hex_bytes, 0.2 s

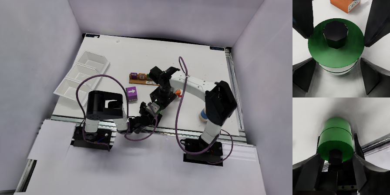R 86 805 382, 2 100 1, 71 0 -71, 59. L 70 869 366, 60 29 75, 78 0 -62, 84. Camera 891, 2 88 47, 100 -2 0

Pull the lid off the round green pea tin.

8008008008008008004EE80680880E7FD8057F8000
